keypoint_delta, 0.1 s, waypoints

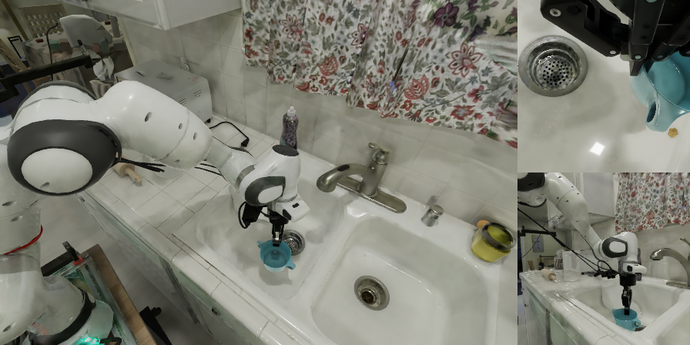R 58 752 435, -2 98 -19, -12 -19 -98, 4. Camera 687, 0 70 71, 100 0 0

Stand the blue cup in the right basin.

R498495500499500495500501503
